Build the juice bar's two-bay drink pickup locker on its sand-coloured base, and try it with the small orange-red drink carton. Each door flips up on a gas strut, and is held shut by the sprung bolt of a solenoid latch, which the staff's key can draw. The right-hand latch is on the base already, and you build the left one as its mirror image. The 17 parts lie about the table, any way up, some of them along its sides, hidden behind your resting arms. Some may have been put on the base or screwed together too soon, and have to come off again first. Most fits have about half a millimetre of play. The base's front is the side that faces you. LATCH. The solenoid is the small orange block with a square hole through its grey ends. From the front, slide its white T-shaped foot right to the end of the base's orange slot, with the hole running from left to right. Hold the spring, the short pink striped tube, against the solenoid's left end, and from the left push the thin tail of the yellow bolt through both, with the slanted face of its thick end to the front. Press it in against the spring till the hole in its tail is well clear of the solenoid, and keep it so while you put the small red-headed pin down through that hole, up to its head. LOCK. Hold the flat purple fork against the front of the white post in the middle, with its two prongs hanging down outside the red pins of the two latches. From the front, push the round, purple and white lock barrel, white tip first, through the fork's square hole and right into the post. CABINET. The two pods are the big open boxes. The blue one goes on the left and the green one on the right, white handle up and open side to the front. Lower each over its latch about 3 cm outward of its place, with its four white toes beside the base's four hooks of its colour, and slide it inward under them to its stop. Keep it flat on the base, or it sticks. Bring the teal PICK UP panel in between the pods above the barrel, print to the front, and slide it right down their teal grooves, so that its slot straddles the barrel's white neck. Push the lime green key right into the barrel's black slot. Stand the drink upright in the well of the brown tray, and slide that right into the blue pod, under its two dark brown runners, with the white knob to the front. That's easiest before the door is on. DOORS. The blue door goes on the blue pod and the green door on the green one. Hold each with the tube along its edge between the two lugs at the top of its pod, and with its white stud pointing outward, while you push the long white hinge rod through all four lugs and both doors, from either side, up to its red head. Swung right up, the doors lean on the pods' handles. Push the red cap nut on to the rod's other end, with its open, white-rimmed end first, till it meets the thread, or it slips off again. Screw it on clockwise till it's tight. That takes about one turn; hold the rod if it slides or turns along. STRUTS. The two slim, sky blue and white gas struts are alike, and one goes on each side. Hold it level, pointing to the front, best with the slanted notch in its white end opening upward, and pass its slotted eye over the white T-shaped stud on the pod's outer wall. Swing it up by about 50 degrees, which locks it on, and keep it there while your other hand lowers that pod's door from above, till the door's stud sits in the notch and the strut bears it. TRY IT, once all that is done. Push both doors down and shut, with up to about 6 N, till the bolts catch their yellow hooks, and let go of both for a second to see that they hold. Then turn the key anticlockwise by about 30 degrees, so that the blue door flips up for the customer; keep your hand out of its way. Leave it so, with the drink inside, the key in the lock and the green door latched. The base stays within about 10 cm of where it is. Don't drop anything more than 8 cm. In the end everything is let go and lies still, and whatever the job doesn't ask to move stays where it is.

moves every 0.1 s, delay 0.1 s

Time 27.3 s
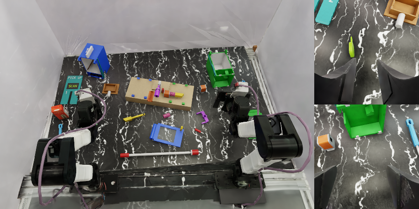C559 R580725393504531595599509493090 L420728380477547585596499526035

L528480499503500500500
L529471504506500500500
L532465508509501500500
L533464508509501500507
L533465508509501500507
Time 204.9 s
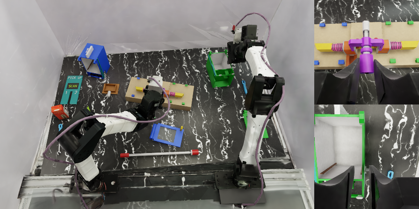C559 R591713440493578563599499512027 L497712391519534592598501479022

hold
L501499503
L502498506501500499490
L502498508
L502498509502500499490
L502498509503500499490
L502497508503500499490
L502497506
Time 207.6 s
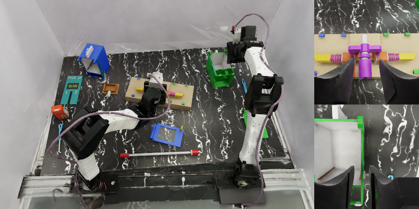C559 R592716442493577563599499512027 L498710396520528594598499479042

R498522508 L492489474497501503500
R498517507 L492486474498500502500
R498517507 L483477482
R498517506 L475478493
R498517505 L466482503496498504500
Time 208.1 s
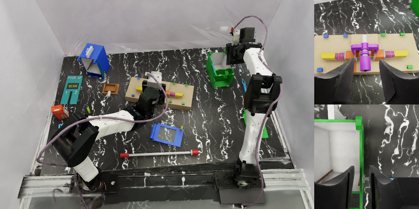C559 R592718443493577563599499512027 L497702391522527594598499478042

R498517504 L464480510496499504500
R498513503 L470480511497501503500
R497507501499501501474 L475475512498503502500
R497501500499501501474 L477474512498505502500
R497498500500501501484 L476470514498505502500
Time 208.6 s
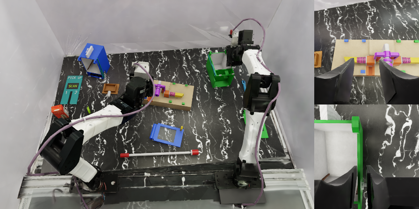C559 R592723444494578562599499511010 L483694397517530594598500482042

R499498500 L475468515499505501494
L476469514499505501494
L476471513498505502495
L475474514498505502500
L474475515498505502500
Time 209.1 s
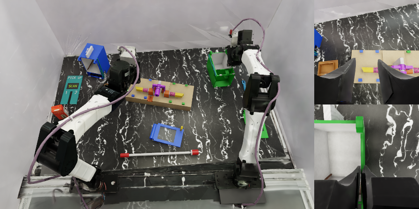C559 R591723445494578562599499510004 L471682405517530594598500482036

L474478515498505502500
L473484517497506502500
L474490519496506502500
L474497522495506502500
L473506523495506502500
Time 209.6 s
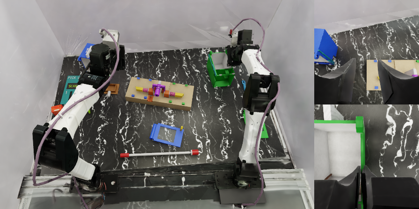C559 R592723445494578562599499510004 L457669414517528594598500482036

L473509523495506501500
L473509523496506501500
L473511524497506501500
L474514524498507501500
L475517524498507501500
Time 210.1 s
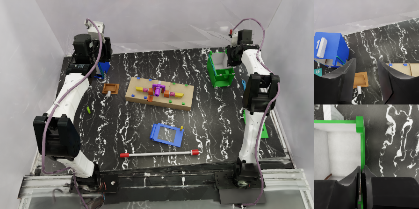C559 R592723445494578562600499510004 L440671424518531593598501481036

L476520524498506500500
L476520525499506500500
L482517522500506500500
L481516523502506500500
L480516524503505500500
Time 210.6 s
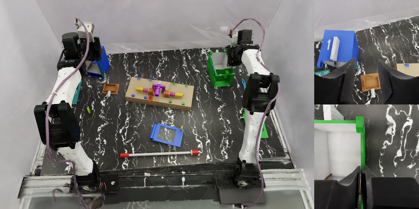C559 R592723445494578562600499510004 L429679431520536591598499479036

L485511520503505500500
L483513521503504500500
L484512521503505501500
L488508518503505501500
L487510517503504500500
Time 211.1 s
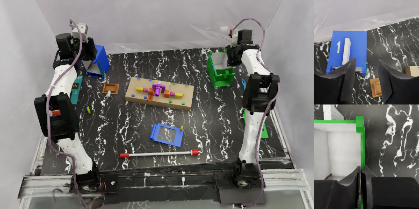C559 R592723445494578562600499510004 L419686439522535591597500477036

L489510515502504500500
L491509515502504500500
L494506512502503500500
L495506510502503500500
L497505509502503500500
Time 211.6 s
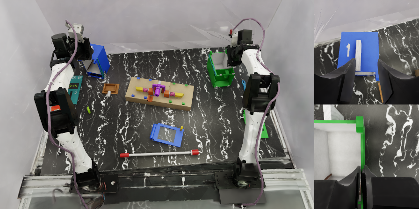C559 R592723445494578562600499510004 L414689442522535591597499477036

L497505510502503500500
L496506509502503500500
L496507508501503500500
L496506508502503500500
L496505508502503500500
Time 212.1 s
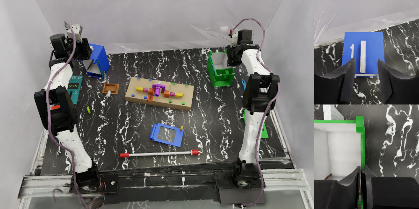C559 R592723445494578562600499510004 L412691444523535591597499476036

L499504507501503500500
L501503506501503500500
L503502504
L504503502
L503504502
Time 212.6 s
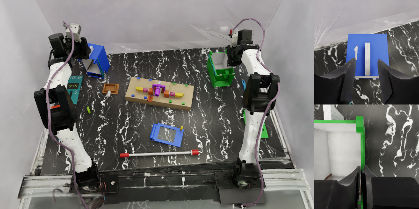C559 R592723445494578562600499510004 L410691446523534591597500476036

L503504502
L503504502
L502503502
hold
L501498501
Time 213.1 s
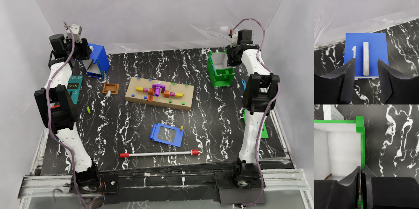C559 R592723445494578562600499510004 L411693446525535590596499474036

L500497501
L500497501
hold
hold
hold
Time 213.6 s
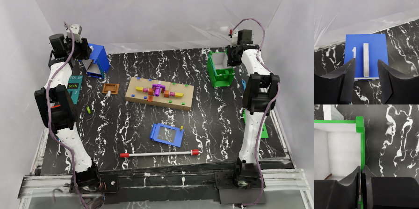C559 R592723445494578562600499510004 L411692447525534591596500473036

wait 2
R500493500
R500487500
R500481500
R500479500
R500486498
R500495496
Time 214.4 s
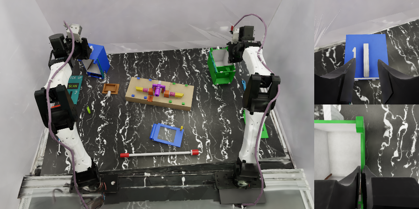C559 R592717446494577564599499510004 L411692447525534591596500473036

R500502495
R500503496
R500502497
R500501498
hold
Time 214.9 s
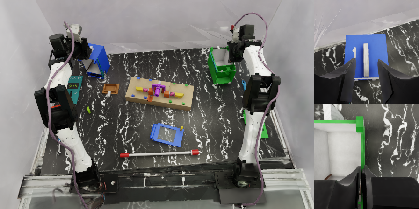C559 R592716445494578563600499510004 L411692447525534591596500473036

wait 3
R498501485
R496501470
R496500467500501500497
R495489467504502500497
R495480474509502499497
R496485477508503499497
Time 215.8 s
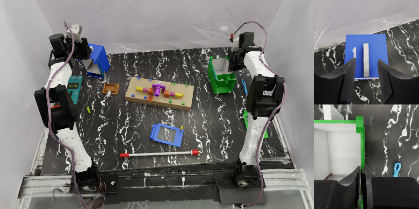C559 R590720430494581558600501510004 L411692447525534591596500473036

R495489474506503499497
R494492474506504499497
R495497475505504499497
R494496470504504499497
R494494470505504499497
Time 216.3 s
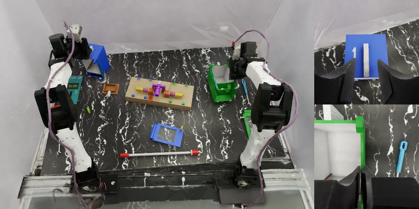C559 R588718416494581559600501508004 L411692447525534591596500473036

R496495474505504499497
R495496470504504499497
R495497470504504499497
R496500473503504499497
R495501469502504499497
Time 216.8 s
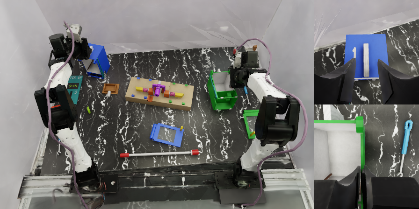C559 R586717404495580560600501507004 L411692447525534591596500473036

R496500469503504499497
R496503470502504499497
R497505472502504499497
R497506478502504499497
R498510479501504499497
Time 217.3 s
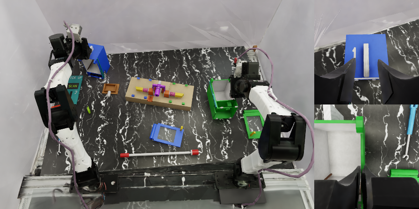C559 R584716391496578562600501505004 L411692447525534591596500473036

R499510483500504499497
R500511492501504499497
R501512498501504499497
R501515501501503499497
R501515502
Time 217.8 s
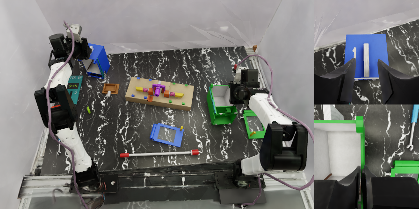C559 R583718385497579562600501504004 L411692447525534591596500473036

R501512503
R502513503
R502515503
R502516502
R502514502
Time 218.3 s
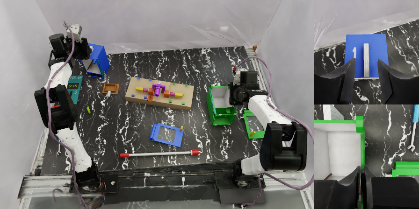C559 R583720385497578563600501504004 L411692447525534591596500473036

R502512502
R501511502
R501511502
R501512501
R501511501
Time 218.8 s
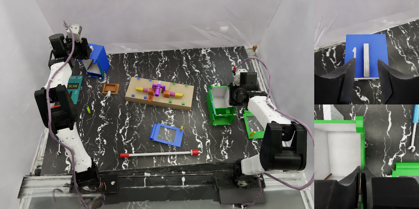C559 R583721386498577563600500503004 L411692447525534591596500473036

R501508500
R501503501
hold
hold
hold
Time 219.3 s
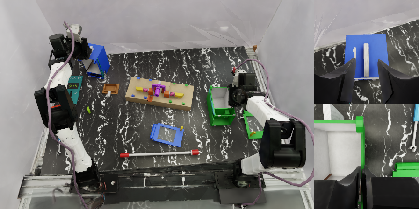C559 R583723386499578563600500502004 L411692447525534591596500473036

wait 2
R500501499500500500529
R500501499500500500529
R500501499499500500526
R500502496
R500503496
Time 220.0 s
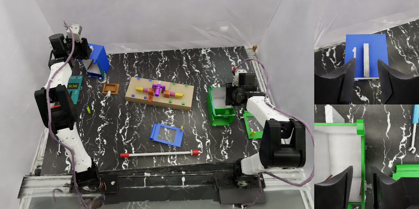C559 R583722387499577564600500501032 L411692447525534591596500473036

R500503496
R500503496
R500502496
R500502496
R500502497
hold
R500486500
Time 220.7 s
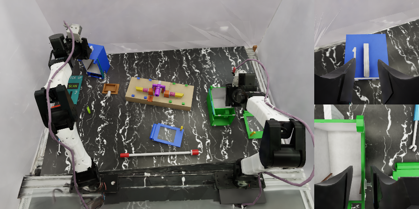C559 R583723385499578562600500501032 L411692447525534591596500473036

R500471500
R499457505
R499445512501500500500
R496447522497500500500
R494454529492500500500
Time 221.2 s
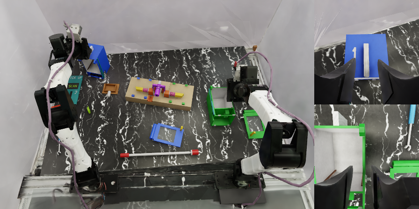C559 R583710389499579562600500502032 L411692447525534591596500473036

R491467536485500500500
R490477536480501500500
R490485530476502500500
R489488525474502499500
R490504510473502499500
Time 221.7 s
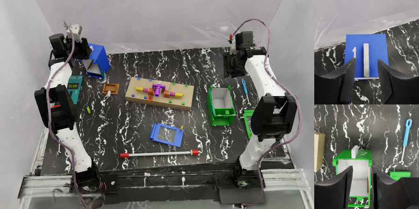C559 R578699409498586550600501503032 L411692447525534591596500473036

R490519497472502499500
R492531482473502499500
R495529479477502499500
R496522482482502499500
R498510487489502499500
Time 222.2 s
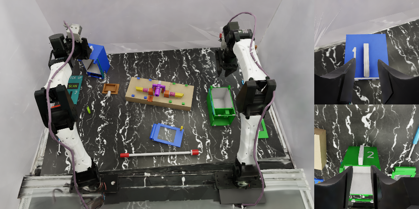C559 R574707412498597524600501503032 L411692447525534591596500473036

R499506491493502499500
R499506492494501499500
R499507494495501499500
R499509495494501499500
R499509496495501499500
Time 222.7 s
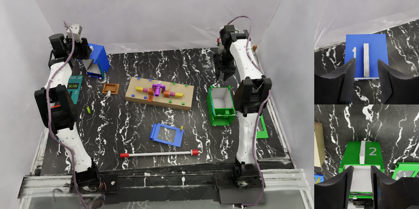C559 R573711410499599516600501502032 L411692447525534591596500473036

R499507496495501499500
R499506496496501499500
R500503497497501499500
R500501497
R501499498
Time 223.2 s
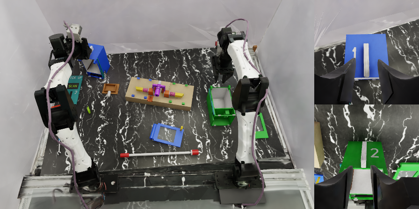C559 R572715409499599511600501502032 L411692447525534591596500473036

R501498498
R502498498
R502499498
R501499499
hold
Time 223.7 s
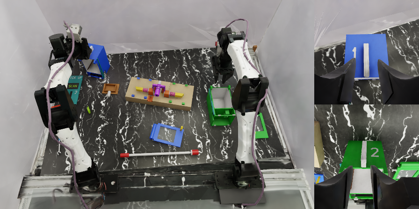C559 R572714409499599510600501502032 L411692447525534591596500473036

hold
hold
hold
hold
hold
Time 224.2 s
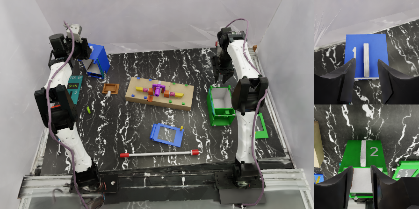C559 R572714409500599510600500501032 L411692447525534591596500474036

R500510499498500500500 L504508508
R500517498496500500500 L507514516
R500518498495500500500 L507515517
R501524497494500500500 L507516520
R502525496494501500500 L508512519
R502523496495501500500 L507505519503501500500
R502521497496501500500 L506502517504501500500
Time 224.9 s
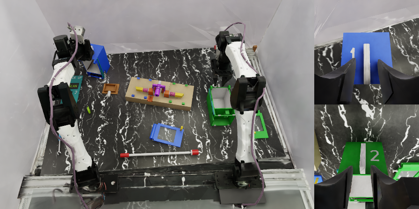C559 R572720408500600504600500501032 L412699450525537590597499474036

R502519499497501500500 L505501514504500500500
R502518499497501500500 L505501513503500500500
R502516499 L505501512
R502515499497500500500 L505501511
R502515499 L505501509
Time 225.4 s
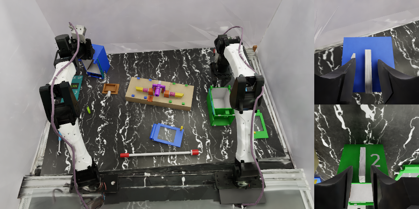C559 R572724407501600500600499501032 L412699453524536590597500474036

R502515499497500500500 L505501508
R502512500 L505501508
R502508500 L505501507
R502506500 L505501506
R501504501 L503501503
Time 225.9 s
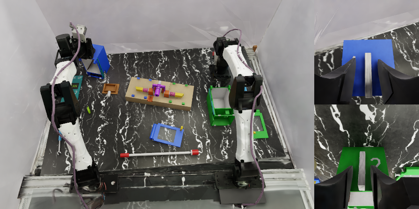C559 R572728407501600497600499501032 L413699454524534591597501474036

R502503501 L502501502
R502503501
R501503501500500500468 L500501500500500499464
R501503500500500500468 L500501499500500500464
R501503499500500500479 L499501499500500500477
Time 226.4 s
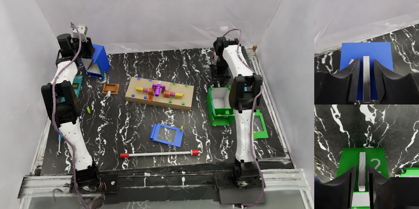C559 R572728407501600498600499501010 L413699455525533591597500474010

R502503499500500500491 L499502499499500500491
R502503499500500500491 L499502499499500500491
R501503499500500500491 L499502499499500500491
R500503499 L499502499
R500503499
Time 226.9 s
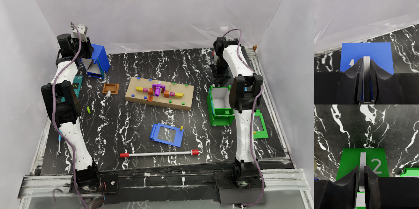C559 R572728407501600498600499501010 L413699455525533591597500474010

R501503499 L499502499
R501503499 L499502499
R501503499
R500503499
R500503499 L499502499
R500503499 L499501499
R500503499
R500503499
R500503499
R501503499
R501503499
R501503499
R500503499
R500503499
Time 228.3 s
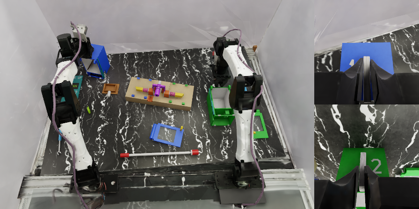C559 R572728407501600498600499501010 L413699455525534591597500474010

R500503499
R500495496504500500491 L501487499
R499488493509499500491 L501473499
R499481490513500500491 L506461495
R500475491516500500491 L510449493
R499474498515500500491 L510449495506500501491
R499469504517500500491 L520443491509500501491
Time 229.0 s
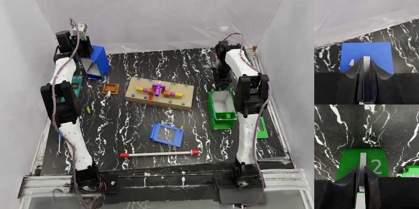C559 R573727401500600504600500501010 L414698453525541588596496474010

R498468506518500500491 L530437485511499501491
R498467503519500500491 L538431479512499501491
R498470505516500500491 L531433483513499501491
R497471505516500500491 L529432484514499501491
R497471504516499500491 L526437484513497500491
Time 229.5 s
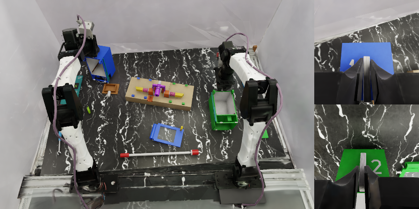C559 R573722399500599517600500501010 L425692447526543586596497473010

R497470498517499500491 L529444479511496500491
R497467497518500500491 L536444476511497499491
R496466498519500500491 L540441475512497499491
R496467499519500500491 L538441475513497499491
R496467498519500500491 L536444475513496499491
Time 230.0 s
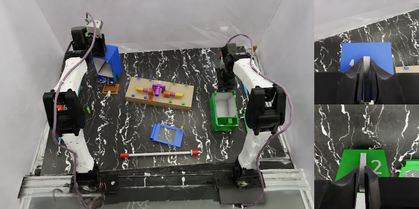C559 R573718396500596529600499501010 L437685440525544586596498473010

R496468497519500500491 L534449474513495498491
R497470497518500500491 L530454477512495498491
R497470495519500500491 L531457477512495497491
R497470494520500500491 L532457477512495497491
R497473497518500500491 L524460481512495497491
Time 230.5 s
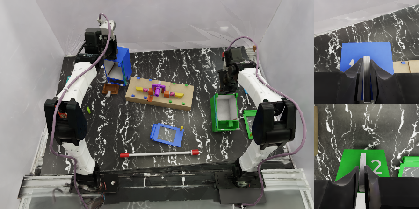C559 R573711390500589545600499501010 L453680429523544587597500474010

R497473495519500500491 L526460481513495497491
R497474494520500501491 L526461480513495496491
R497472490523500501491 L528464479513495496491
R497471488523500501491 L531462479513495495491
R497473488523500500491 L528462481514495495491
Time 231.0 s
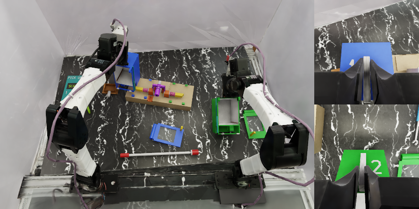C559 R573706384500581559600499501010 L464680422522545586597501475010

R497475488522500500491 L524464484514494494491
R497474487523500500491 L515471489514494494491
R498474488523501501491 L508475495514494493491
R498473489524501501491 L502478501515495493491
R498471491525501501491 L502485503513496493491
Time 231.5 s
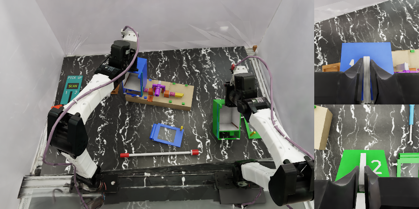C559 R573700376499566576600499502010 L472681415520544587597503476010

R496469496526501501491 L503485504512497494491
R495467500527502501491 L503484504510498495491
R494464506528503501491 L503484503509498495491
R493461509529504501491 L504484502508498496491
R493457512530505502491 L504484502508498496491
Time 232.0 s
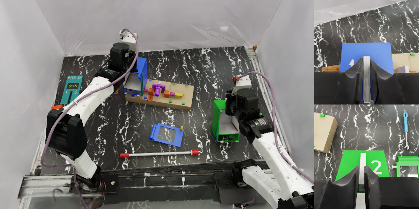C559 R572697370499548588600497502010 L472681416519541589598502478010

R493454514532505503491 L504484502508498496491
R494451514532506503491 L503484502508499495491
R495450514531505504491 L503485502507500495491
R496449513529505504491 L504485503506500496491
R499451511525504504491 L504485504505500496491
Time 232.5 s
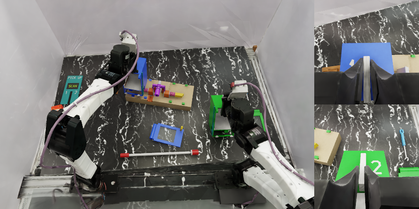C559 R568693372502527596600496499010 L472681415518538591598502480010

R499453509524504503491 L504486503505500497491
R498454507523503503491 L503488503504501497491
R497455506523503503491 L501491502503501499491
R497455506524502503491 L499494501
R498457505521502504491 L497497500
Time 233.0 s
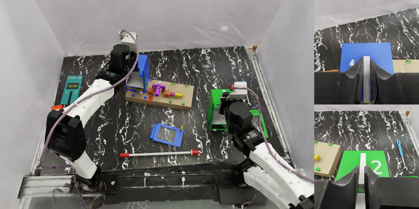C559 R567690373504516599600495496010 L473678416519533592598499480010

R499460504518502504491 L497497500
R500463503515501504491 L497497500
R499466502513501504491 L498497499
R499469502512500504491 L499497499
R499470502511500504491 L499497499
